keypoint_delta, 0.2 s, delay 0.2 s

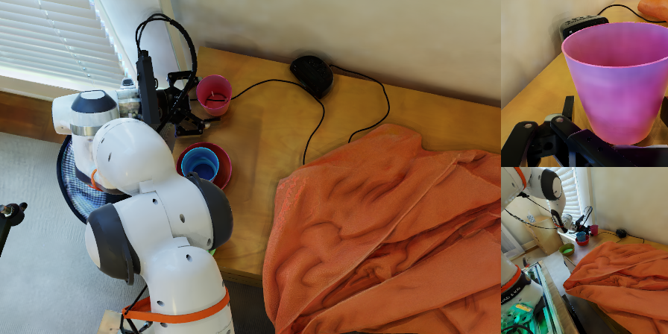R -76 1317 455, 95 24 18, 16 12 -98, 80. Camera 1338, 0 97 23, 100 0 0

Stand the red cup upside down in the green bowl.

R500501499507505459493495544
